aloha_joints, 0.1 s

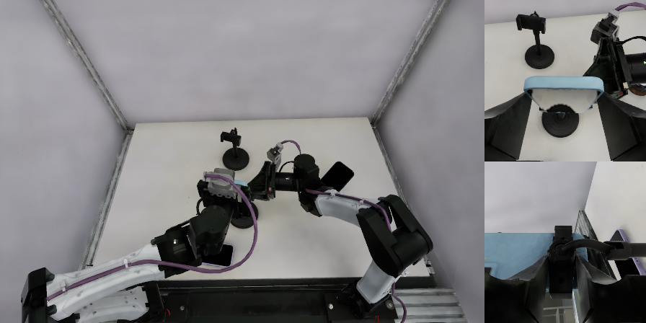R joints 27 101 51 39 -54 73, 296 24 202, 14 98 -11, 14 -13 -98, 31. L joints -65 65 50 3 -50 -13, 258 57 292, 96 -23 -16, -23 -97 7, 76. Camera -81 20 904, 57 2 -82, -1 -100 -2
[-1.141, 1.127, 0.878, 0.047, -0.867, -0.227, 0.83, 0.471, 1.765, 0.886, 0.687, -0.937, 1.276, 0.33]

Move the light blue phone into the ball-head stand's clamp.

[-1.141, 1.107, 0.931, 0.069, -0.887, -0.224, 0.39, 0.468, 1.769, 0.881, 0.625, -0.938, 1.254, 0.00]
